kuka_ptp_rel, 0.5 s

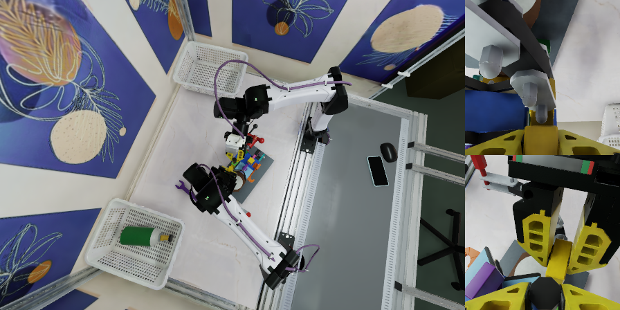R joints 24 105 97 -55 -55 -57, 329 -11 232, -9 85 -52, 100 9 -3, 14. L joints -26 116 114 -78 33 -109, 337 36 186, -12 -54 -84, 99 -17 -3, 16. Camera 293 115 847, 8 -22 -97, -95 -31 -1

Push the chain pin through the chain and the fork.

R: PTP_REL {A1 -0.31, A2 -1.51, A3 -4.18, A4 4.76, A5 -0.72, A6 0.05}
R: GRIP(0.0)
L: PTP_REL {A1 0.00, A2 0.00, A3 0.00, A4 -0.12, A5 0.04, A6 0.00}
L: GRIP(0.0)
